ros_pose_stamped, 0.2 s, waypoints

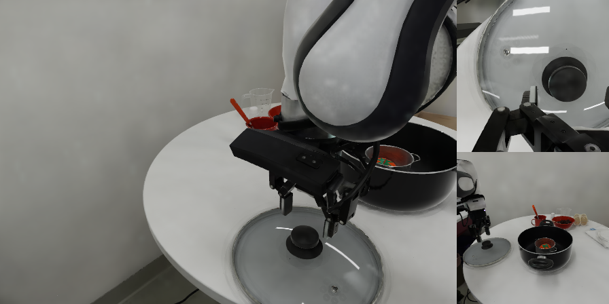R 429 149 84, 0 1 -100, 94 34 0, 70. Camera 141 382 418, 82 -31 -49, -39 -92 -7
pose: {position: {x: 0.4289, y: 0.1491, z: 0.0841}, orientation: {x: -0.574, y: -0.819, z: -0.003, w: 0.003}}
gripper: {position: 0.0697}

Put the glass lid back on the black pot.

pose: {position: {x: 0.4272, y: 0.1486, z: 0.0845}, orientation: {x: -0.574, y: -0.819, z: -0.003, w: 0.001}}
gripper: {position: 0.0690}
